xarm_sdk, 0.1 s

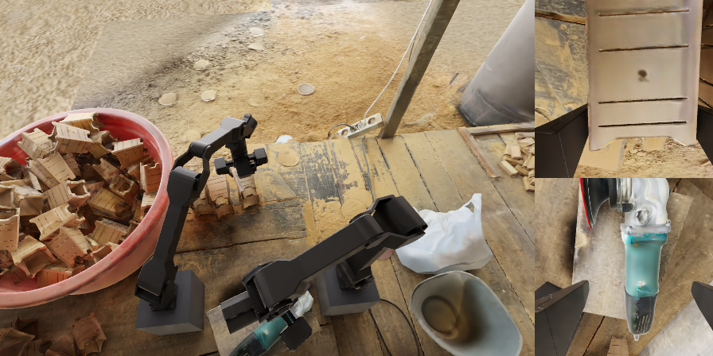R -76 -39 262, 0 -1 -100, -85 -53 1, 86. L 431 24 152, 2 -2 -100, -17 99 -3, 74. Camera -192 -24 1009, 56 -4 -83, -10 -99 -2
right.set_servo_cartesian([-75.7, -39.2, 261.8, 179.5, -0.6, -58.2])
right.set_gripper_position(850)
left.set_servo_cartesian([431.1, 24.0, 152.5, -178.6, 0.9, -170.4])
left.set_gripper_position(729)

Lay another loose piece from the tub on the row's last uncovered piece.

right.set_servo_cartesian([-75.9, -39.1, 261.8, 179.5, -0.6, -58.2])
left.set_servo_cartesian([431.2, 21.9, 149.9, -178.5, 0.8, -171.1])
left.set_gripper_position(324)
